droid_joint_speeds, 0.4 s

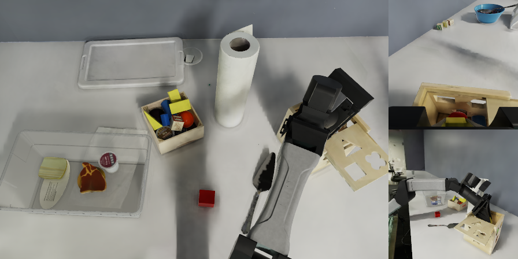R joints -27 142 146 -34 24 18, 553 -349 120, 52 -73 -45, -83 -55 -7, 27. Camera 142 -8 780, 51 0 -86, -2 -100 -1

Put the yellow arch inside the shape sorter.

[0.00, 0.00, 0.01, 0.00, 0.00, 0.00, 0.71]
